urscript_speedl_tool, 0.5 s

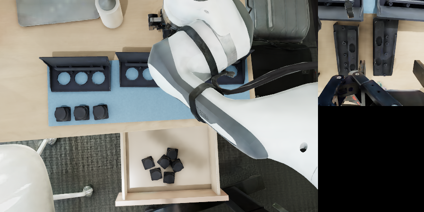R 68 687 264, -1 99 17, -100 0 -7, 75. Camera 793, 4 100 7, 100 -4 0

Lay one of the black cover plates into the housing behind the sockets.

speedl(in_tool([-0.009, 0.004, 0.099, 0.00, 0.00, 0.00]), a=5)
rq_move(39)
